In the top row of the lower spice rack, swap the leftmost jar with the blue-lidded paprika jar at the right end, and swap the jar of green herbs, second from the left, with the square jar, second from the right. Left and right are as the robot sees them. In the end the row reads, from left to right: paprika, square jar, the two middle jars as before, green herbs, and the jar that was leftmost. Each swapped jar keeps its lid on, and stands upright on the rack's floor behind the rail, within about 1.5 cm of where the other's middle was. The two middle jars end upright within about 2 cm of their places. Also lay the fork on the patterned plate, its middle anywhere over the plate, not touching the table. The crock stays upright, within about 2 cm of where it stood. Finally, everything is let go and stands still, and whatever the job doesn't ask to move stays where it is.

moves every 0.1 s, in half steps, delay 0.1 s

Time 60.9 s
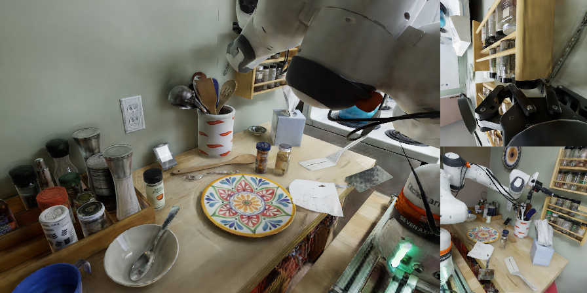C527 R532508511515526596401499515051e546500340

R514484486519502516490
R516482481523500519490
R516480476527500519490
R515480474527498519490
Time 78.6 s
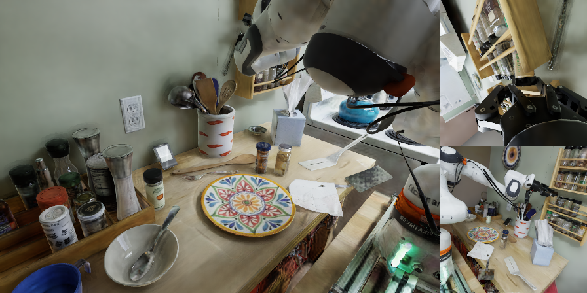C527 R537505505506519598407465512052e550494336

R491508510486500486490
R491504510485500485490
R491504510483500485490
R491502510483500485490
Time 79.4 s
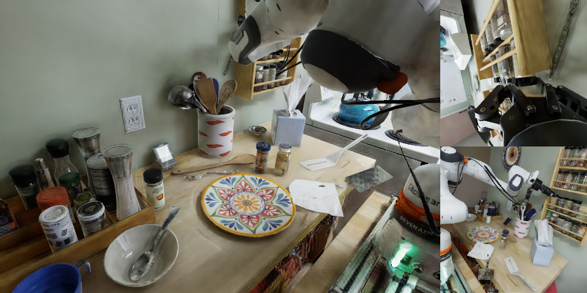C527 R535507508511532594403482517052e550493338

R492504507489498494490
R493504505490498497490
R496504502494498500490
R496504502
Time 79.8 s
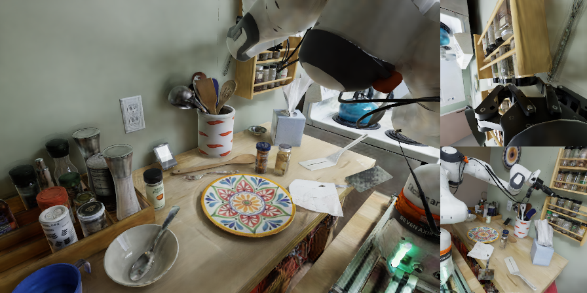C527 R534507509513535593403486518052e550493339

R498504501
R498504501
R497504499
R497504499
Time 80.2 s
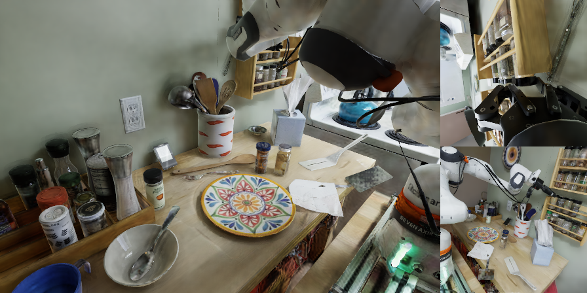C527 R534507509512536593403487518052e550493339

R497502499
R497502497
R497502497
R497502497
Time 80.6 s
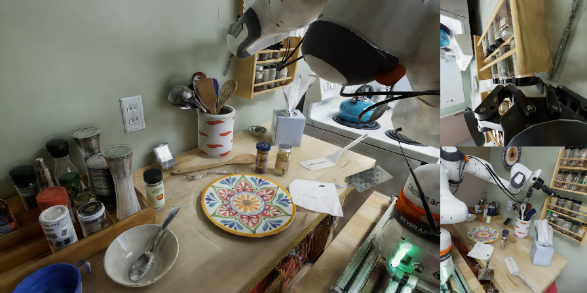C527 R534507509512537592403486518052e551491340

R497502497
R497502497
hold
hold
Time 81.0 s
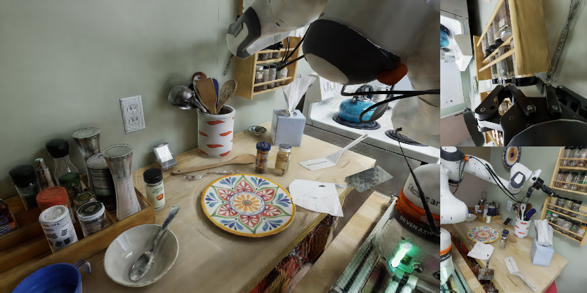C527 R534507509511537592403486517052e551491340

hold
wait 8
R502502499500500500517
R502502499500500500517
R502502499500500500517
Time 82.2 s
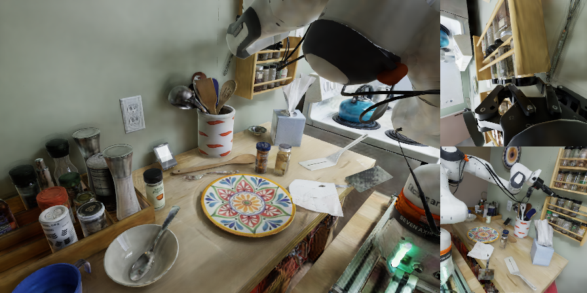C527 R534507509511537592403486517057e551491340

R502502499500500500512
hold
hold
hold
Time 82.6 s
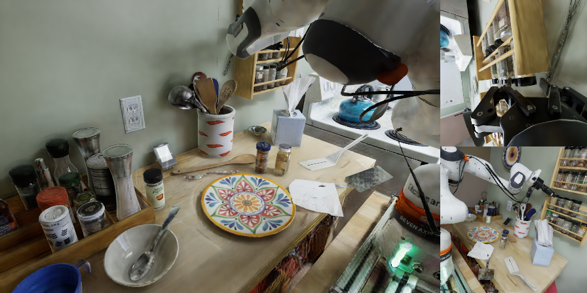C527 R534507509511537592403486518069e551491340

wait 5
R498500501503500497500
R498500501506500493500
R498500501508500488500
R501498502513500484500
R502498504516500481500
R505496507517500478500
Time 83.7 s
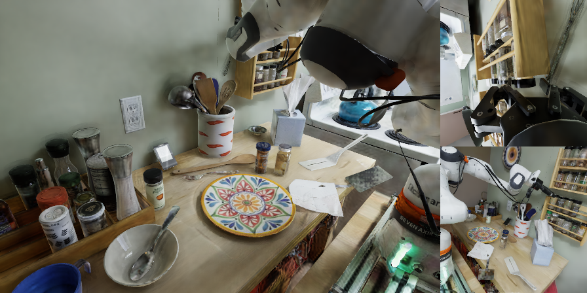C527 R533508508512535593402490516069e549494339

R506496509515500479500
R506494510514500481500
R506492510512500487500
R506492509509500490500
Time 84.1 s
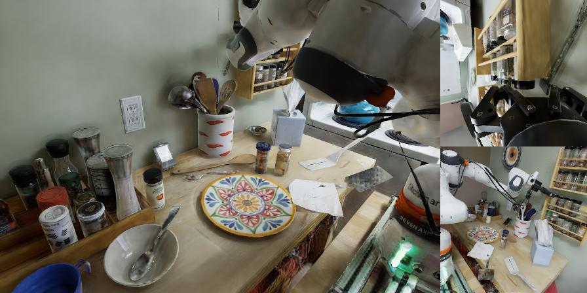C527 R533509508514529595401496516069e547497338

R506494509506500493500
R504494509505500496500
R504494509
R503496507
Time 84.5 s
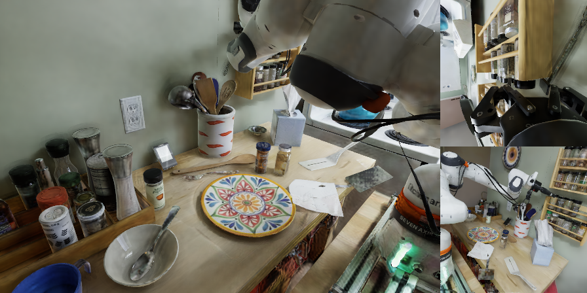C527 R533508509515527595401498516069e546499338

R500496506
R499498503
R496498502
R496498500
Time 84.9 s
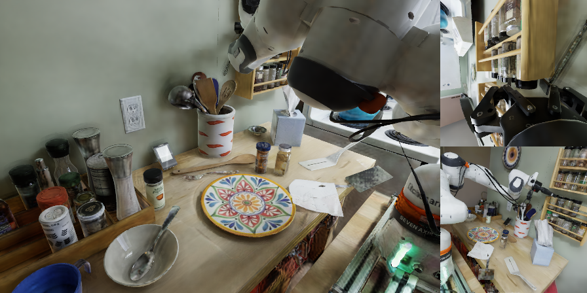C527 R534508510515526595401499516069e546500339

R496498500
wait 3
R496500502
R497500503
R500500504498502501460
R502502504498502501460
R502502504498502501460
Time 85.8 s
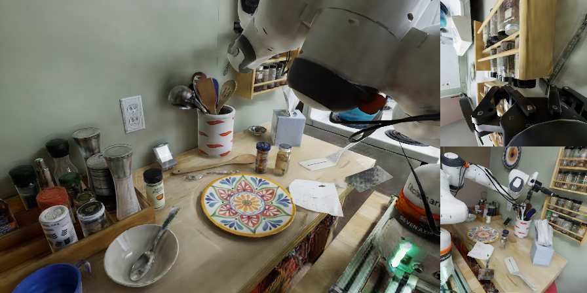C527 R533507510515525596401499515061e546500339

R502504504498502501460
R502504504498502501460
R501504502498502501460
R503504501498502501460
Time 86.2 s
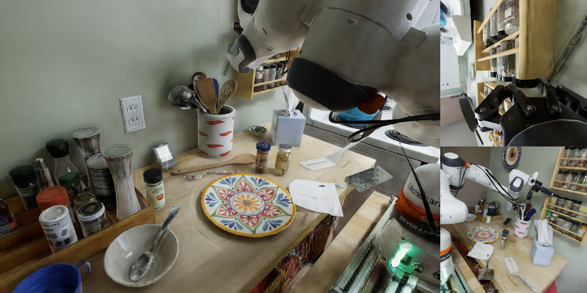C527 R533507510515525596401499515051e546500339

hold
hold
hold
hold
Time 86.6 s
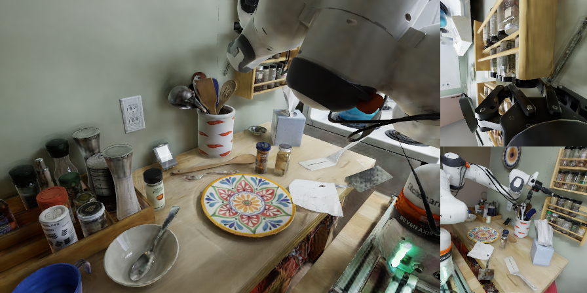C527 R533507510515526595401499516051e546500339

R503498497502500504490
R506492493505500507490
R505488491507500506490
R508486488513500510490
R513482484516500513490
R513482484517498510490
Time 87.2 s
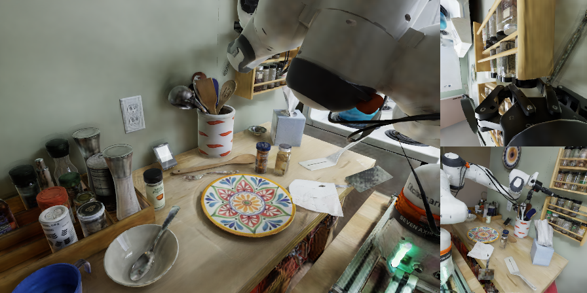C527 R533507510515525596402496517051e545500339

R513480479521498513490
R512480478523498514490
R513478473525498518490
R513478473526496517490
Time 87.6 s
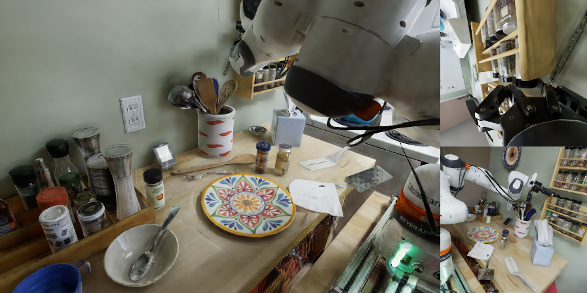C527 R535507509515520597402488517051e544503338

R514478471526496517490
R516478470527498519490
R516478470527498519490
R516478470529498518490
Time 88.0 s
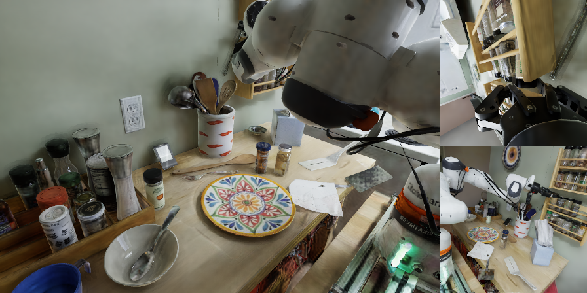C527 R537506508513512598404478516051e543506337

R516480470529498518490
R516480470531498518490
R517478472530498516490
R517478472530498516490
